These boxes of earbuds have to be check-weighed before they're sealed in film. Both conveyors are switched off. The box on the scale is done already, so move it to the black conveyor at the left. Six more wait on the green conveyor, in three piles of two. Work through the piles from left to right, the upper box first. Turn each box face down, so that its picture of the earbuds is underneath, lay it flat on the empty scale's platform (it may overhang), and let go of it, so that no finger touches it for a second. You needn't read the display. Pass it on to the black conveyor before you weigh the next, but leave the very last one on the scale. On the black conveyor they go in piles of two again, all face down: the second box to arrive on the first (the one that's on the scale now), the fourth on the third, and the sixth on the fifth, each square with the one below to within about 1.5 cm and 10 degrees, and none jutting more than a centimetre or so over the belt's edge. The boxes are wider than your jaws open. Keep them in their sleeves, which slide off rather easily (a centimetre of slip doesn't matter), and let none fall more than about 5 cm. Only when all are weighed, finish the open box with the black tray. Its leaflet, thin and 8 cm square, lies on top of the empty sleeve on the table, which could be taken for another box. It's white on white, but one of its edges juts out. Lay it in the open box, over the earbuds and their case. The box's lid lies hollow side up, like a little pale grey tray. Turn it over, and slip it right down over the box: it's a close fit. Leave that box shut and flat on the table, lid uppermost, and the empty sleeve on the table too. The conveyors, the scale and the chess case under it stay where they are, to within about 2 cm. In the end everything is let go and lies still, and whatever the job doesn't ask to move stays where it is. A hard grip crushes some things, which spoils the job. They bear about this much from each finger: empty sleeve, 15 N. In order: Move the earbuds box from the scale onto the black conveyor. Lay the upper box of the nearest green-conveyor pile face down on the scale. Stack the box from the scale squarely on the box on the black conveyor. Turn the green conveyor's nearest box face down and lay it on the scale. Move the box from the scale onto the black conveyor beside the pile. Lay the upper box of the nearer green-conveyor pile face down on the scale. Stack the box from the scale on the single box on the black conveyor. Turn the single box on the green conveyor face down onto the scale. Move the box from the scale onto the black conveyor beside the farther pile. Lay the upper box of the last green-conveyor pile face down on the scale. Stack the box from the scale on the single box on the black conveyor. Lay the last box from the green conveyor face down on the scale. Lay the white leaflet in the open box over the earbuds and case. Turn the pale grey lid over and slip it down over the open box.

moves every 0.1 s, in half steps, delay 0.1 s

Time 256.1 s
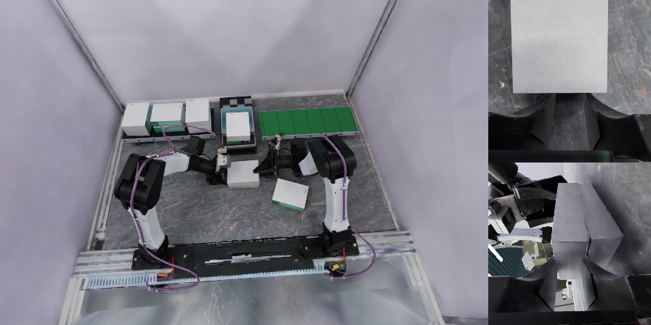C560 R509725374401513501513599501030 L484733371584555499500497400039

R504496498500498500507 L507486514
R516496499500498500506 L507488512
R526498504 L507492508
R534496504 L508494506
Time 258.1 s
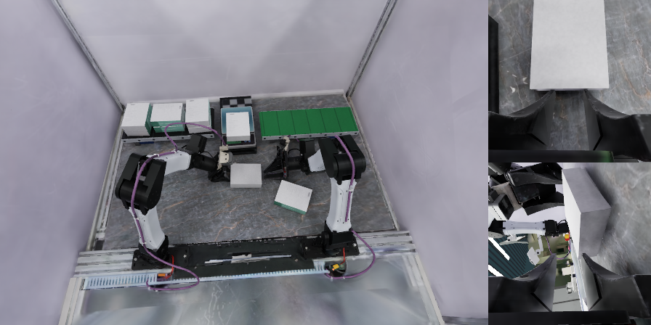C560 R518725373401513499513599498035 L486731374584554500500500400040

R499500508
R500502504
R500504502
R500504500
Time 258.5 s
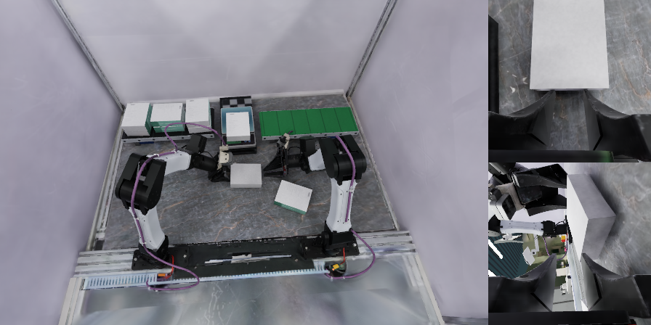C560 R518724375401513499513599502035 L486731374584554500500500400040

R500504498
hold
hold
hold
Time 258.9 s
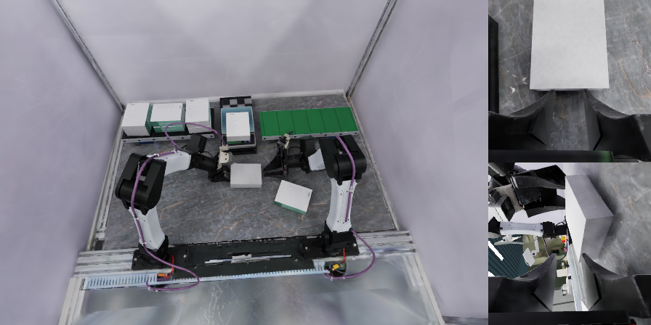C560 R518724375401514500514599500035 L486731374584554500500500400040

hold
hold
hold
R500484500 L490500499
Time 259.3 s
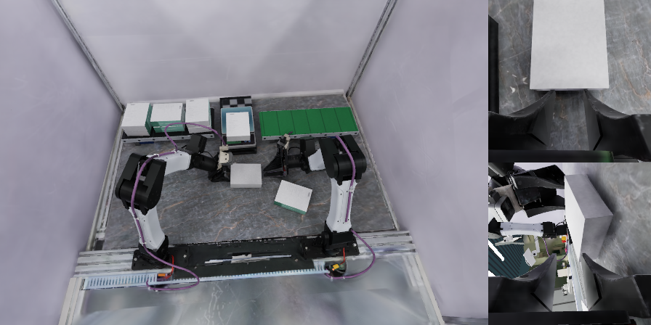C560 R518724375401514500514599500035 L486731374584554500500500400040

R500468498 L480500499
R500454498 L478482499499498508494
R502448498 L478466497499498516494
R516450499498502498500 L484446499500500524488
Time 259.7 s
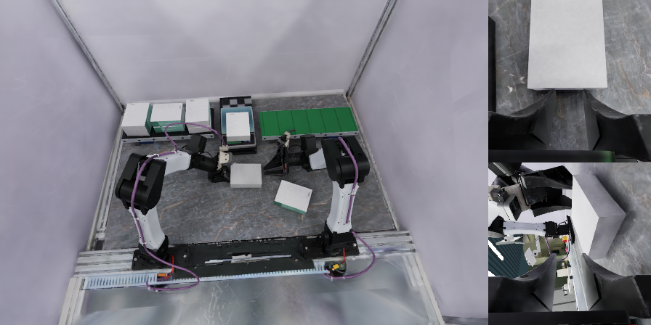C560 R518718374401514500514599502035 L485731372583556498500496400035

R528454500496504494500 L485430511506498530492
R544454501495508490500 L493440514508496537490
R552456499493508488500 L494462506503492542495
R555462493491508485500 L496486504497484550493
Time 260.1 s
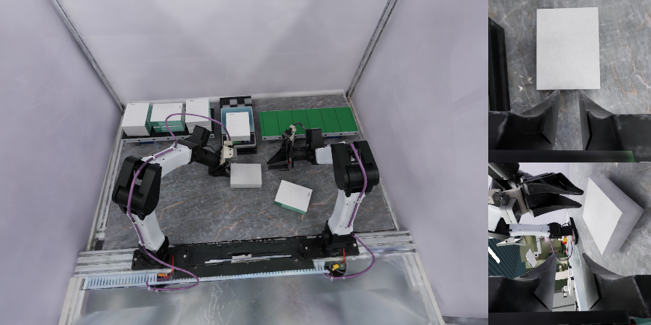C560 R523710376401516504516599504035 L487722373577563499500499400025

R557468490489506485500 L500498506495478554500
R537486482487504489500 L501504512494474556493
R519498477486500493500 L501516514494472558500
R504508476488498497500 L497530514492470560493
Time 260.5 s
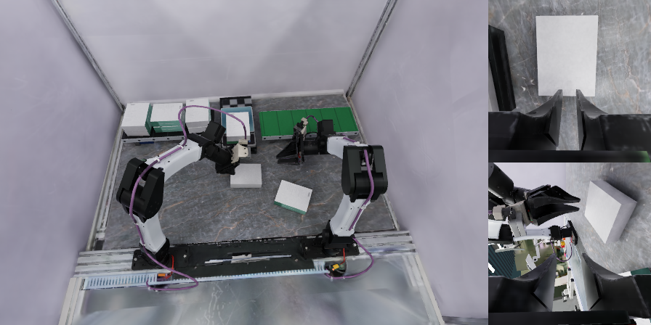C560 R531704378403523509523597502035 L493719373561579503505500400016

R499508484490496499500 L493532514492468560500
R499506490494498500500 L483524513495474548500
R498504494 L473514514498478534500
R498504498 L463518514499484522500
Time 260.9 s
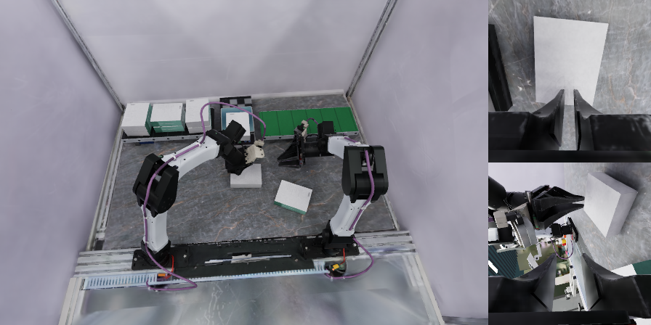C560 R531704376403523507524597500035 L496722373545589504512498401012

R498504500 L467524516499488514500
R498504500 L475532518501492510500
L475540516501494510500
L477542517501494510500
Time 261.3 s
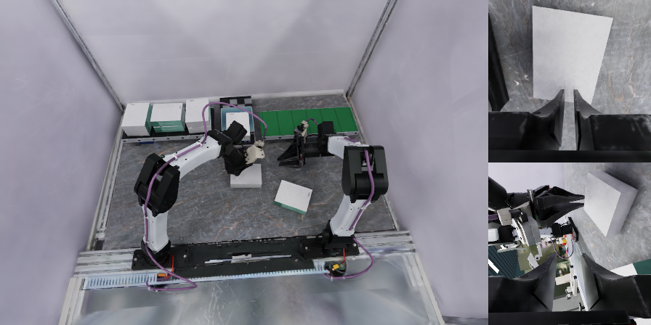C560 R531704375403524507524597499035 L495723373541591505515498401012

L475542514499494510500
L475538516501494510500
L475534514501494508500
L475534514501494508500
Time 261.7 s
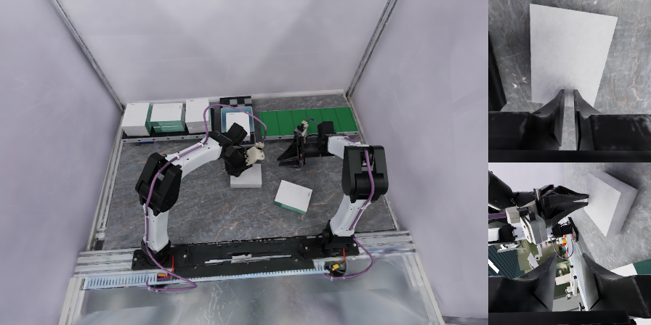C560 R531705375403524507524597499035 L495726372541591505515498401012

L475534514501494508500
L477532513501494508500
L477528513499496508500
L479524515501496508500
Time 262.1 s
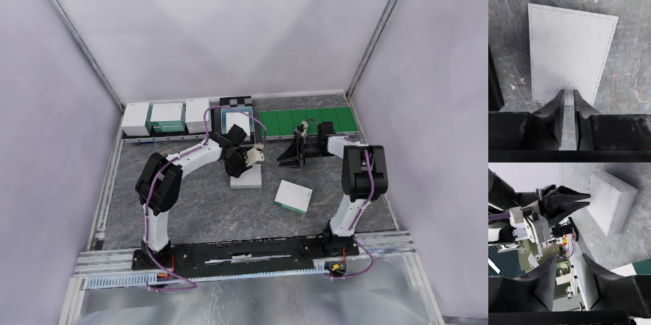C560 R531705375403524507524597499035 L494727372541591505516498401012

L477522515499494508500
L479504513501496508500
L481482511499496508500
L475462510502496502504
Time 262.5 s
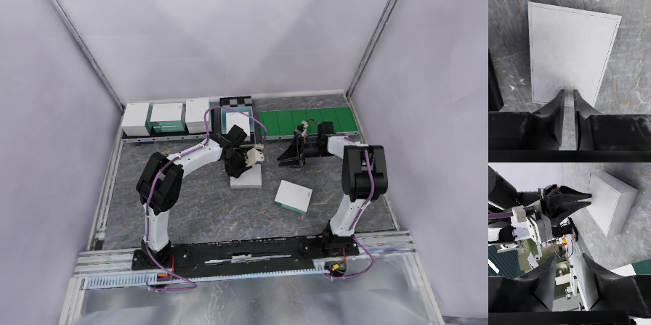C560 R531705376403524507524597499035 L494728373540591505516498401012

L469444510502496498500
L463434510505498486515
L465424508509500477513
L470418504512502471509
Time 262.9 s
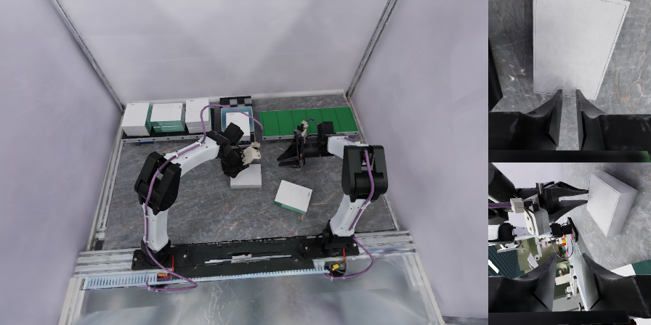C560 R531705376403524507524597499035 L489724374541591506520497402027

L482438499509506477500
L492452499507508478512
L494466500507508480512
L490468497507508480509
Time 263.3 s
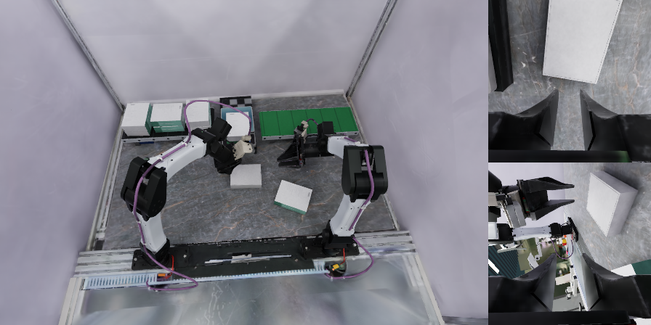C560 R531705376403524507524597499035 L486719374548587508521497402034

L488460501509506481500
L492454505511508481500
L494454504511508481500
L492460499509508481500
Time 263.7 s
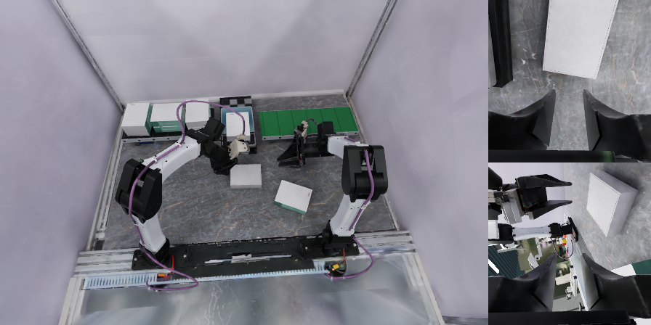C560 R531705376403524507524597499035 L484717374554584508520497402039

L494466500509506485500
L500470500509506489500
L504472500509506491500
L504474500506508492500
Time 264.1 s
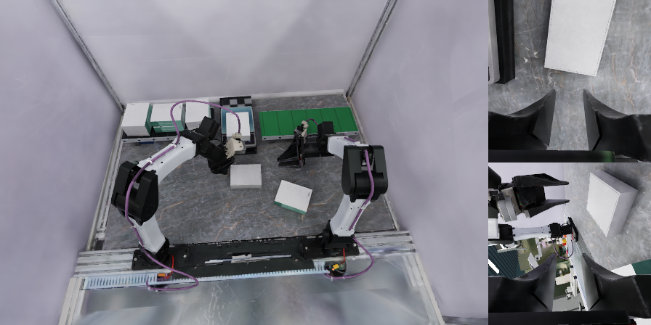C560 R531705376403524507524597499035 L483715374556582509521497402039

L504476500506506492500
L502476500506506492500
L502478500506504494500
L500482500506504494500
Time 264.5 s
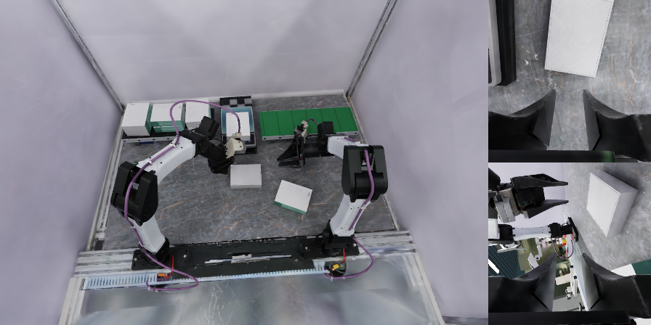C560 R531705376403524507524597499035 L483714374558581509519498402039

L500492500
hold
L498508500
L500506500
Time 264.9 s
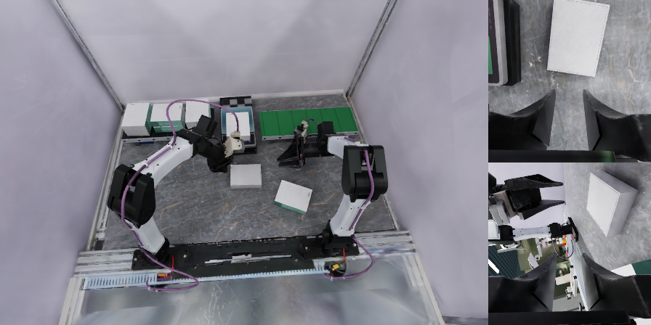C560 R531705376403524507524597499035 L483712374560579510517500401039

L500506500
L500504502
L500504502
L500504500
L500504500
L500504500
L500504500
L500504500
L500504500
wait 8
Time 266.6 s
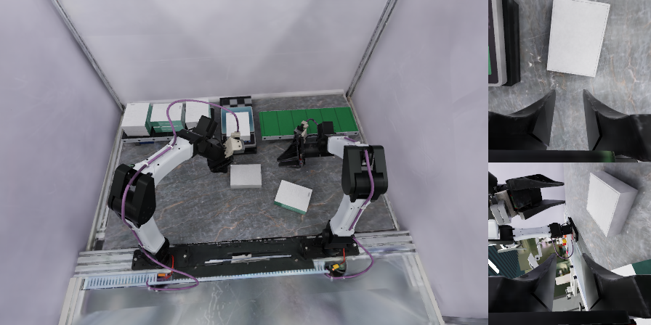C560 R531705376403524507524597499035 L483712374560579510517499401039

hold
hold
hold
hold
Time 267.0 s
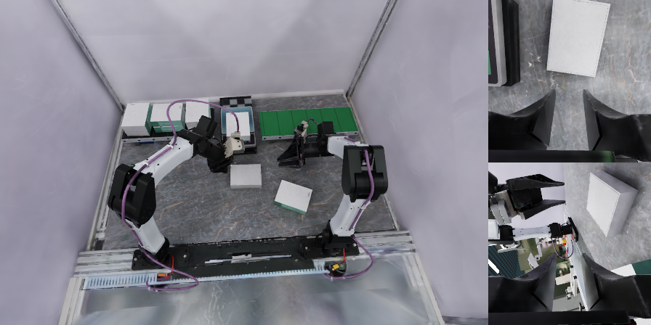C560 R531705376403524507524597499035 L483712374560579510517499401039

hold
hold
hold
hold
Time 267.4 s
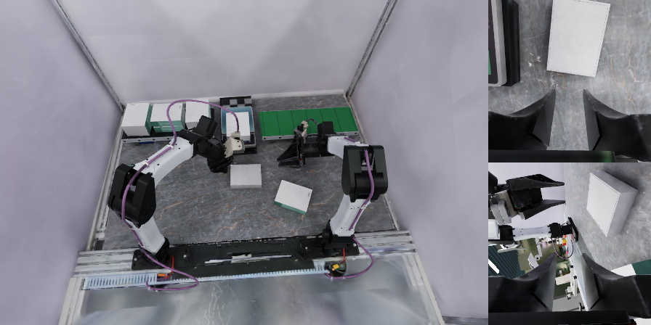C560 R531705376403524507524597499035 L483712374560579510517499401039

done
